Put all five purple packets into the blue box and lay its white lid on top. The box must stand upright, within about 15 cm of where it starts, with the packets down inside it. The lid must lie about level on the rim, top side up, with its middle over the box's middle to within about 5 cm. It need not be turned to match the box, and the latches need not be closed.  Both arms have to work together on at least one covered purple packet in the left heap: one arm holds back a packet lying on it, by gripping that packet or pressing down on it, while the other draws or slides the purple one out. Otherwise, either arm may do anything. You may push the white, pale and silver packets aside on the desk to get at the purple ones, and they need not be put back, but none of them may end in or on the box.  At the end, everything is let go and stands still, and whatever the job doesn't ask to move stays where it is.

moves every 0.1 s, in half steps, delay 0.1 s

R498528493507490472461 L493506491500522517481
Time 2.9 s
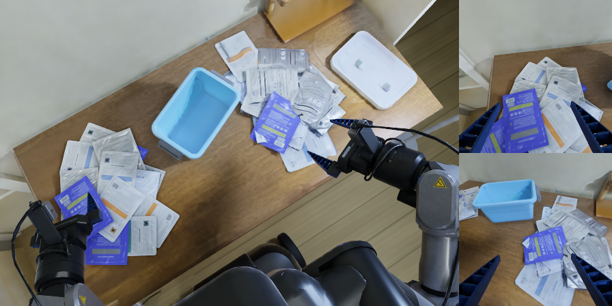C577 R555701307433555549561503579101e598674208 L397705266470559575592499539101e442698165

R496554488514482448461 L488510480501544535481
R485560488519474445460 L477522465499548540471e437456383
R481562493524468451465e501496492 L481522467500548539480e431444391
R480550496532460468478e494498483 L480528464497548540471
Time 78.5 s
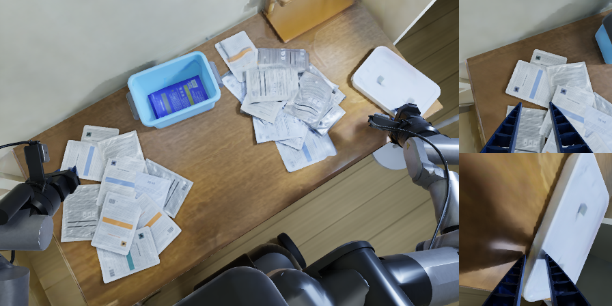C577 R631749338512579560515439578027e608663238 L389715288489582557598500519039e398666186

R505508493
R508508486
R518508477
R527508470
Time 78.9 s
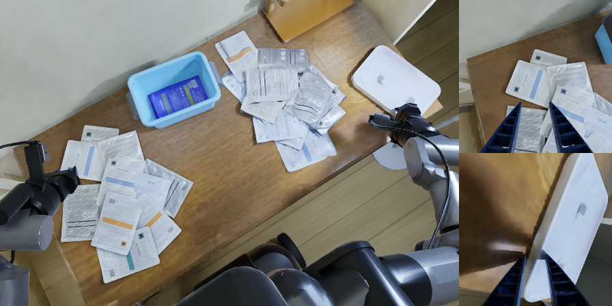C577 R632749338511579561515438577027e608663238 L389715288489582557598500519039e398666186

R536508463
R543508457
R546508454
R544508453
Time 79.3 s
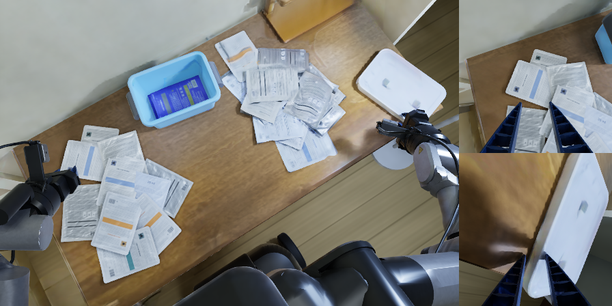C577 R637749333511579561515438577027e609661235 L389715288489582557598500519039e398666186

R544508455
R544508455
R543508457
R541508456
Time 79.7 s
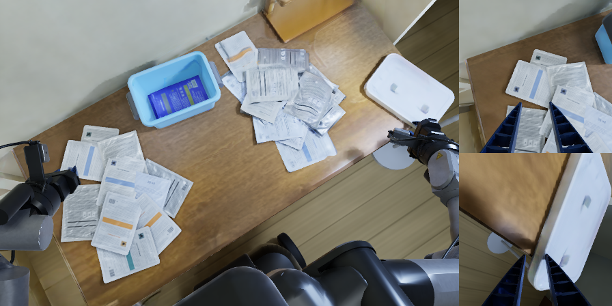C577 R644749327511579561515438577027e610661232 L389715288489582557598500519039e398666186

R500500500500500500500
R500500500500500500500
R483496510501488498500
R508502490
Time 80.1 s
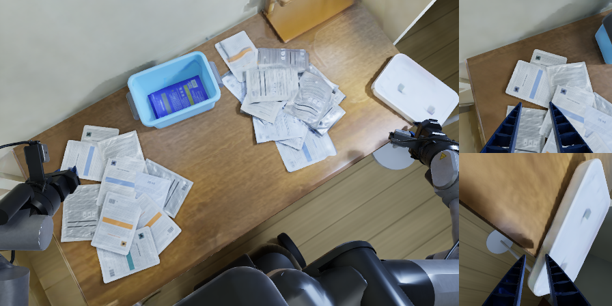C577 R645748326510579561513438578027e610660232 L389715288489582557598500519039e398666186

hold
hold
hold
hold
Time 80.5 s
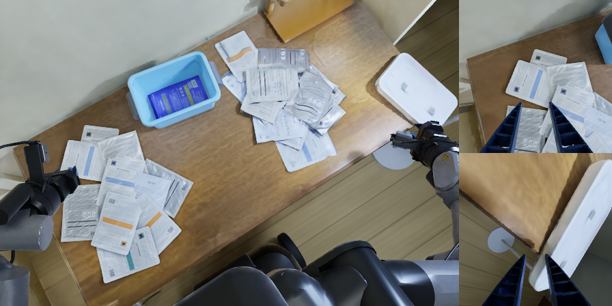C577 R645749325510579560513439578027e610660231 L389715288489582557598500519039e398666186

hold
R501468503504500501500
R503438503506502500500
R513404510527504502512
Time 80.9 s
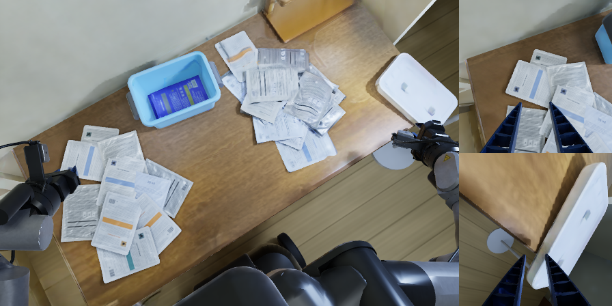C577 R645743326510578562515437576027e610660227 L389715288489582557598500519039e398666186

R518388514548506504512
R527390508555514507519
R523392513555514507513
R517420511557512508518
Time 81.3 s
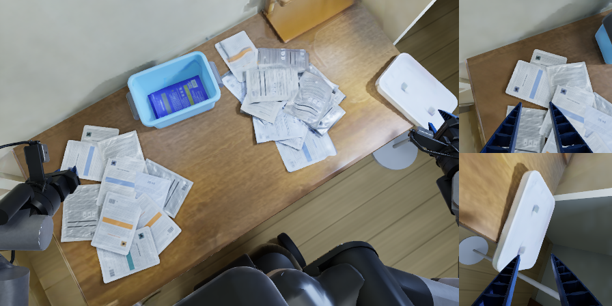C577 R649723328512555583519417553046e607663216 L389715288489582557598500519039e398666186

R515446506557512508513
R516496493526524504507
R515524489497532497500
R498544495487522490500
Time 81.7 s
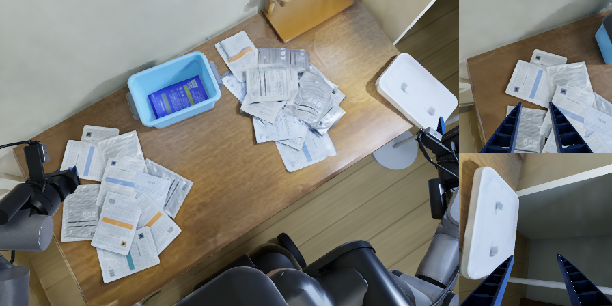C577 R653715328524532592526407525061e597676213 L389715288489582557598500519039e398666186

R493552484487514490500
R497580471480518490500e567412537
R504610458475526488500
R502622462477528489500
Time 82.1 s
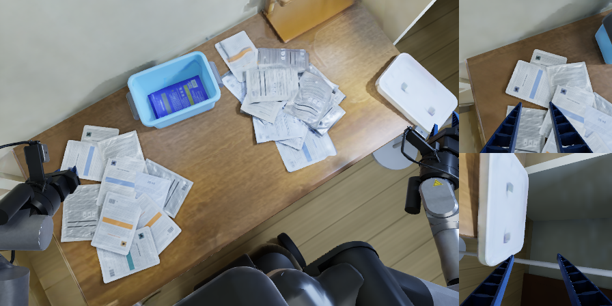C577 R655727324542538583525408529061e607663215 L389715288489582557598500519039e398666186

R496574483487516495500
R492522503
R501500503
hold
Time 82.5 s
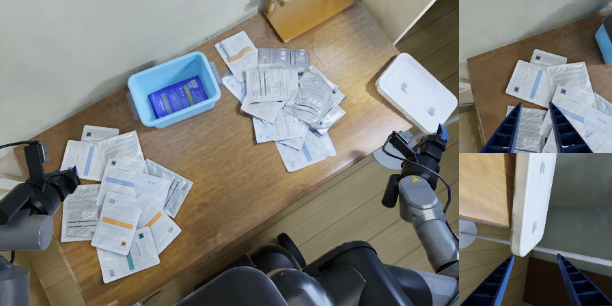C577 R654739321551542575525409534061e606666221 L389715288489582557598500519039e398666186

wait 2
R485522494500486500500
R472536493500474500500
R484536485497482501500
R492526493500486500500
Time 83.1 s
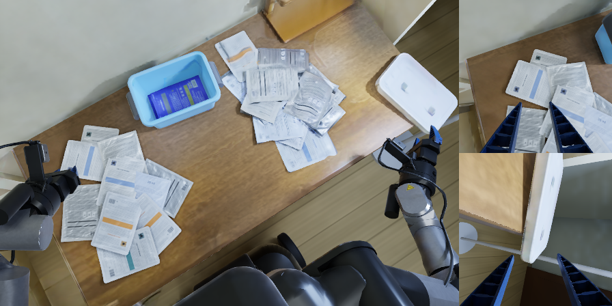C577 R650744320542542580520409537061e604669219 L389715288489582557598500519039e398666186

R492520499500488500500
R485532494498482499500
R493520517500484500500
R506514533496492499500
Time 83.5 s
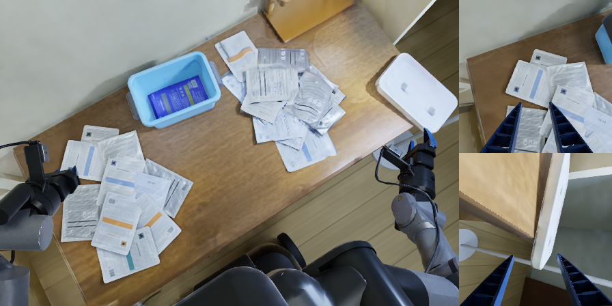C577 R648750320532543585517410539061e604670223 L389715288489582557598500519039e398666186

R512500546499498497487
R512500541500500500487
R506498522500500500460
R501494509500500500460
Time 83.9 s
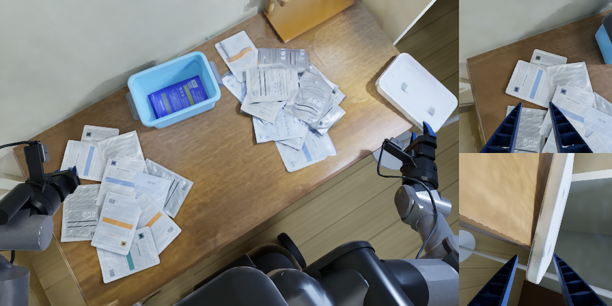C577 R650749327531542585516409539043e604670230 L389715288489582557598500519039e398666186

R500496500500500500464
R500496500500500500482
R494490493505498498495
R491468496515498495500
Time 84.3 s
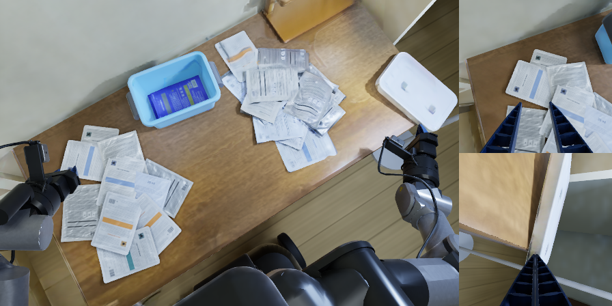C577 R650747328531540586514408537000e604670229 L389715288489582557598500519039e398666186

R483448495524496492500
R474432494534494490500
R451428489532490491500
R429430489526484493500
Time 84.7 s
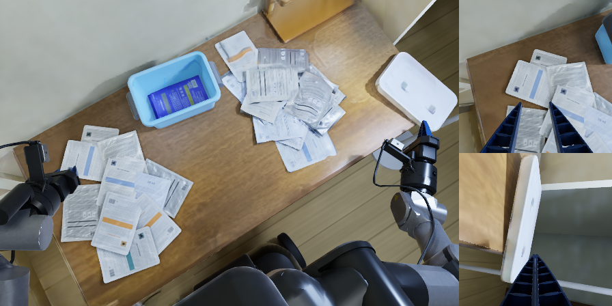C577 R646736328530521593507402520000e604670224 L389715288489582557598500519039e398666186

R414428490524480494500
R407430489521480495500
R396438487516482498500e493492446
R393446483512482498500e490494444
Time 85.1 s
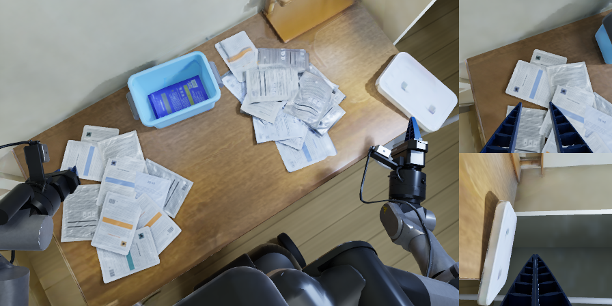C577 R627721326517504598501400504000e604668216 L389715288489582557598500519039e398666186

R385454480508484501500
R381462479502484501500
R375466479499484502500
R376468477499484502500
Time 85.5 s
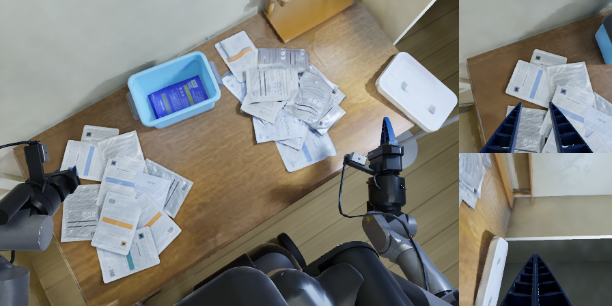C577 R600711322503500600499400500000e601667204 L389715288489582557598500519039e398666186

R373468478501484503500
R375468479501484503500
R425482488499490502500
R478494496e488504487
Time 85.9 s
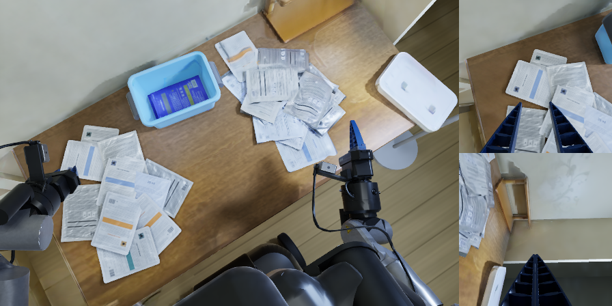C577 R578706319494500600500400500000e598667198 L389715288489582557598500519039e398666186

Re492504493
hold
hold
hold
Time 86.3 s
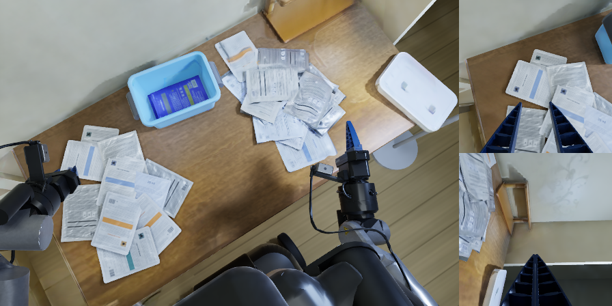C577 R577706318493500600500400500000e597668197 L389715288489582557598500519039e398666186

R546524492489510506525
R590550484476518512525
R615562481472522511540
R621562483472522511527
R621558492476522508528
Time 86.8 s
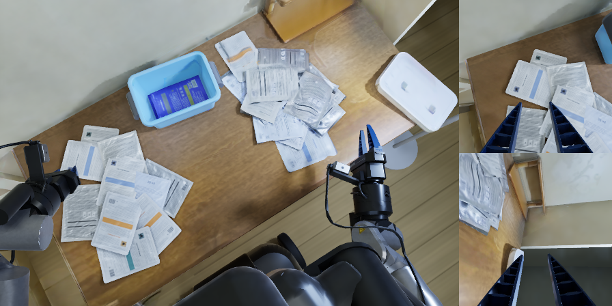C577 R594716316505516599510402516040e597665195 L389715288489582557598500519039e398666186

R621552498477524504516
R616546507481526499508e476536506
R610540511487526499500
R610540516489528500500
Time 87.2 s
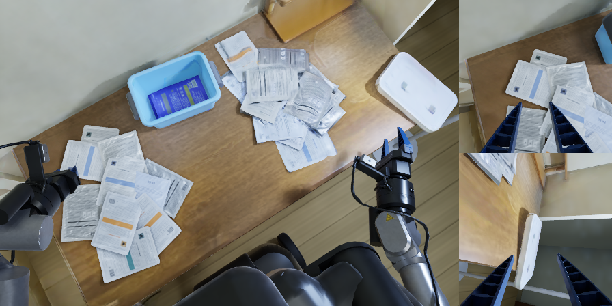C577 R619727315521532592516406529061e597667197 L389715288489582557598500519039e398666186

R616540518486528497500
R614540521486526497500
R614542521484526496500
R589550520488520497500
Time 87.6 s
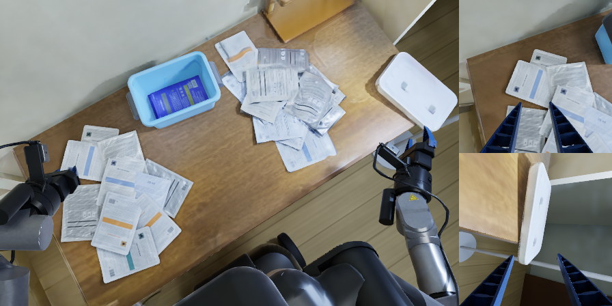C577 R646737318542542581522409535061e601670209 L389715288489582557598500519039e398666186

R563554521492512499500
R531566514496506500500
R514562514
R502546505
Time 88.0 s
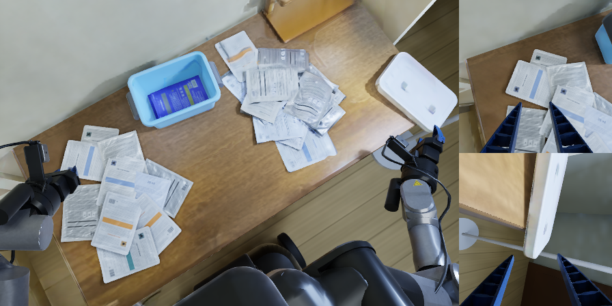C577 R654747322546544577522410538061e600675219 L389715288489582557598500519039e398666186

R501518503
hold
hold
hold
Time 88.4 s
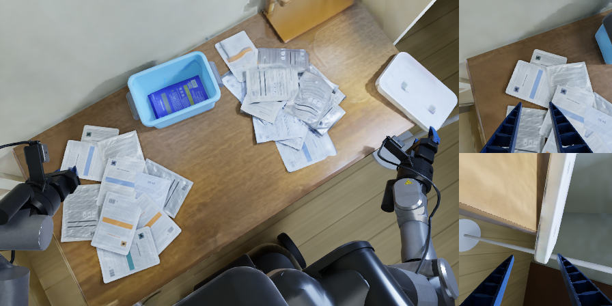C577 R655751322546544577523410537061e596679224 L389715288489582557598500519039e398666186

hold
R509502514
R520502531
R524498544
R521500545
R515496534501500498465
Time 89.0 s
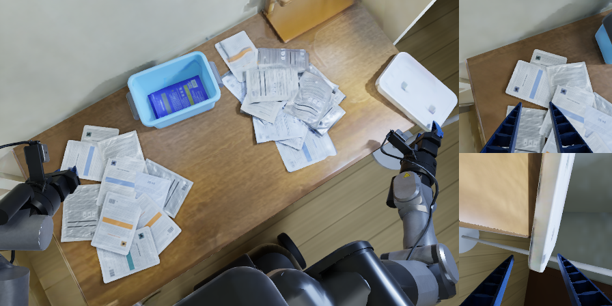C577 R658751328546544577524410537061e596679230 L389715288489582557598500519039e398666186

R508492524499500497465
R503494510500500500460
R502492505502500501468
R500496500498498499470
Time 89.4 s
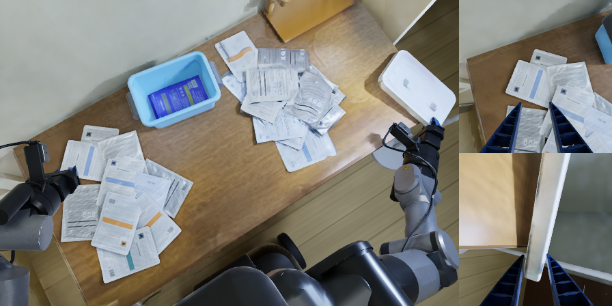C577 R660750332547543577524410536031e597678235 L389715288489582557598500519039e398666186

R498496499498498499471
R493478497510498496471
R486460497520496488490
R475448492526494484473
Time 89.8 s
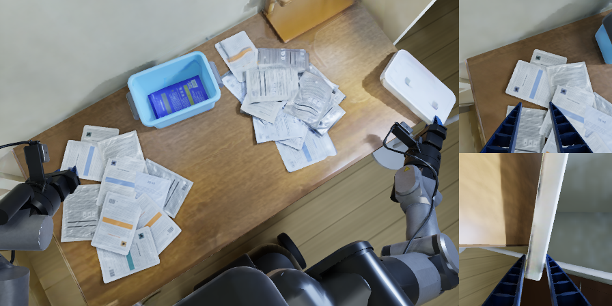C577 R660744332548535580519406530025e597678232 L389715288489582557598500519039e398666186

R467442491531494482475
R445436491527488485478
R425432494521482489479
R413428491521480491479
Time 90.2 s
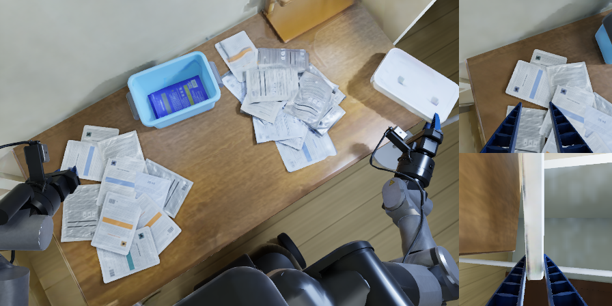C577 R651733331545516588508401513022e597678225 L389715288489582557598500519039e398666186

R408432487521480491479
R401444484516480493490
R397452483510478496490
R388460477505476498490
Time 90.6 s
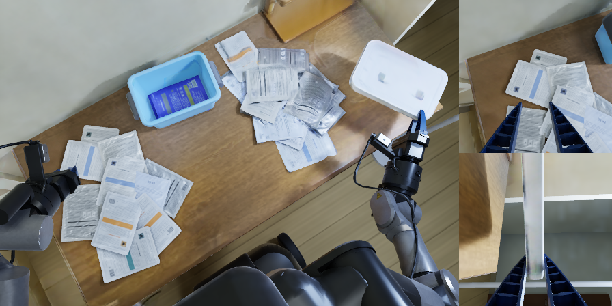C577 R632719329532502595501400501022e597676214 L389715288489582557598500519039e398666186

R386466474501476498490e491484441
R382472473499476502490e488486444
R384470473501476503490
R381472474500476500490
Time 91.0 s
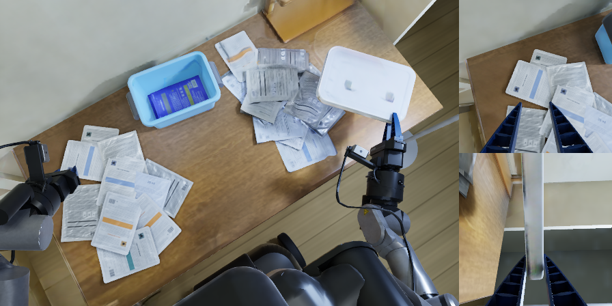C577 R608713325515500599500400500022e596673203 L389715288489582557598500519039e398666186

R379474474500476500490
R379472474501476503490
R380472472499476502490
R428484482500486500490
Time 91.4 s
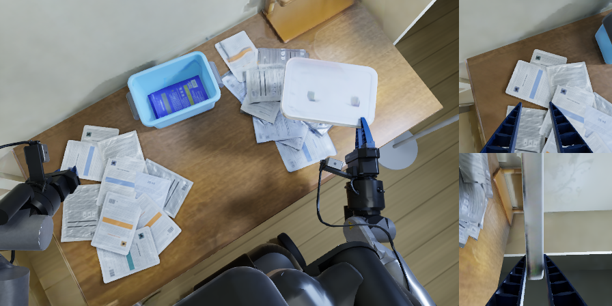C577 R583707320498500600500400500022e595670197 L389715288489582557598500519039e398666186

R479494494
hold
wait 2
R454498514498486499490
R408498530497472497490
